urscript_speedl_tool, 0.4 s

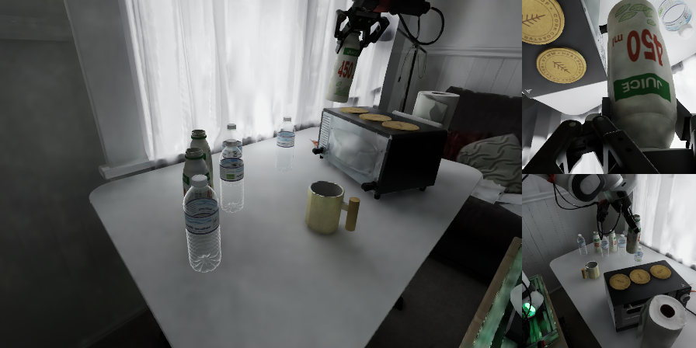R 248 -2 801, -11 87 48, -99 -8 -8, 56. Camera 399, 1 44 90, 100 -3 0

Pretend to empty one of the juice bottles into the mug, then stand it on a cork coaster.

speedl(in_tool([-0.088, -0.075, 0.015, 0.03, -0.06, -0.07]), a=5)
rq_move(211)
